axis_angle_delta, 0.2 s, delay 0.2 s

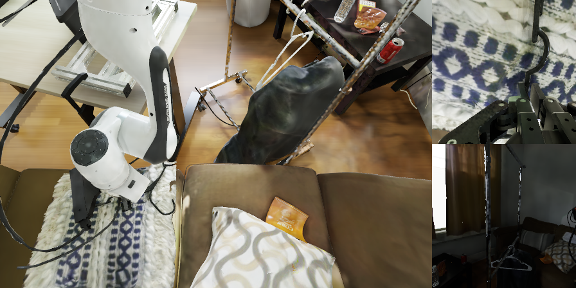R 201 -543 167, -9 -5 -99, -59 81 2, 11. Camera 518 -645 900, -13 43 -89, 96 29 0

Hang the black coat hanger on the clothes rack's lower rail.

position: 0.0 0.4 1.8; rotation: 0.86 0.51 0.06 0.5; gripper: 0.0
